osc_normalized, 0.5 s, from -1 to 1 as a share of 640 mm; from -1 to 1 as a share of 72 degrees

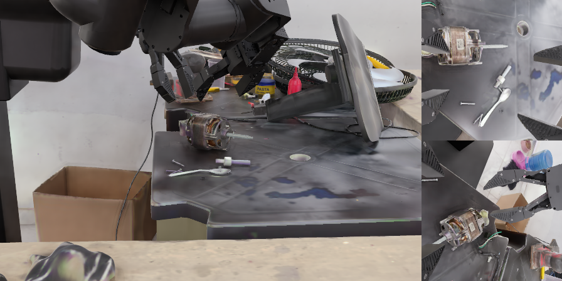R 336 -59 150, -32 64 -69, 90 44 0, 96. L 256 49 126, 32 -32 -89, -70 -71 0, 56. Camera 232 -1278 428, 7 95 -30, 100 -7 0

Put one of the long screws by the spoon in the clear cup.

[-0.004, -0.086, 0.030, -0.002, -0.002, -0.169, -0.79, -0.025, -0.061, 0.004, 0.017, 0.015, -0.041, 0.20]
